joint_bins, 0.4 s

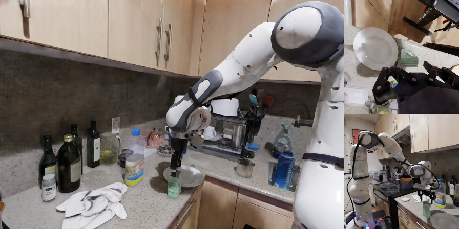R joints -11 1 -7 -137 1 138 -41, 475 -144 118, 0 0 -100, -38 92 0, 88. Camera 92 448 502, 58 -80 -17, -80 -60 8

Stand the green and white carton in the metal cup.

128 134 128 127 129 135 127 158
